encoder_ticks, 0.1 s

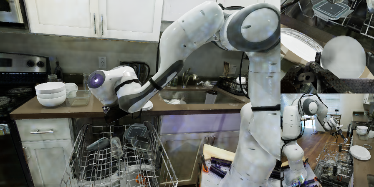R joints 9 15 3 -116 -56 117 88, 611 -34 67, 18 -71 -68, 70 58 -41, 73. Camera 224 544 419, 40 -85 -34, -89 -44 6
2153,2221,2085,734,1405,3384,3046,73

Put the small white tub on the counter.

2161,2309,2068,852,1401,3325,3099,34
